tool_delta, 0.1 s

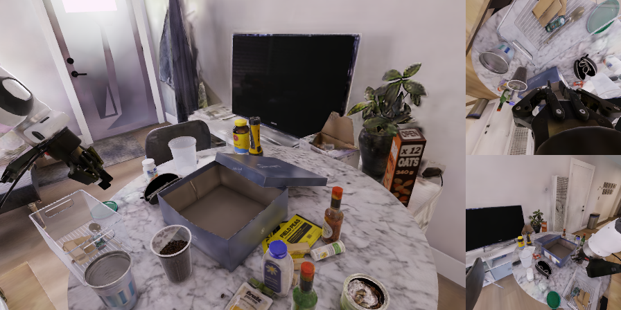R -363 358 562, 45 89 11, -23 0 97, 27. Camera 578, -3 47 88, 100 7 0

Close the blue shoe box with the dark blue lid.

R466498520509502468502
